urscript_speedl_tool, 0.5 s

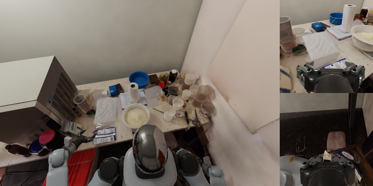R 432 1320 250, -36 76 54, 93 22 31, 22. L -430 961 369, 28 59 76, 95 -3 -32, 101. Camera 1128, -2 78 62, 100 3 0

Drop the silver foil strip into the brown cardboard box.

speedl(in_tool([-0.123, 0.030, 0.089, -0.06, -0.09, 0.16]), a=5) # right
rq_move(142) # right
speedl(in_tool([0.000, 0.000, 0.000, 0.00, 0.00, 0.00]), a=5) # left
rq_move(0) # left
